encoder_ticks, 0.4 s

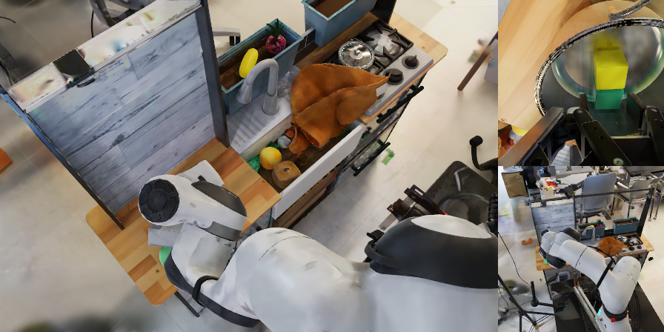R joints 47 79 -34 -74 20 149 72, 702 206 40, 25 -30 -92, 76 65 0, 48. Camera 345 360 944, 34 -30 -89, -67 -74 0
2587,2947,1659,1203,2273,3745,2872,48

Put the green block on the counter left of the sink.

2577,2964,1660,1224,2272,3744,2873,48
